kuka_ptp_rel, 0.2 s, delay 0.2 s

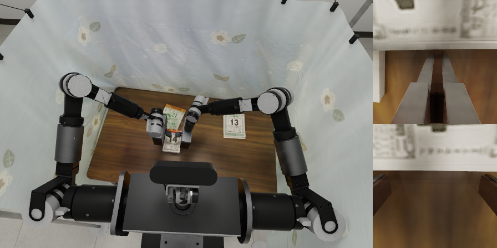R joints -150 -109 -44 82 -39 42 -16, 380 17 44, 2 13 -99, 100 -9 1, 70. L joints -33 96 41 -108 -119 43 7, 391 136 43, 0 0 -100, -100 10 0, 0. Camera -92 -7 1182, 45 1 -89, 4 -100 1

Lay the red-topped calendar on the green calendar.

R: PTP_REL {A1 -0.48, A2 -0.20, A3 -0.36, A4 -1.72, A5 0.48, A6 0.87, A7 -0.21}
R: GRIP(70.1)
L: PTP_REL {A1 0.87, A2 -0.62, A3 -0.06, A4 1.70, A5 -0.16, A6 1.17, A7 2.49}
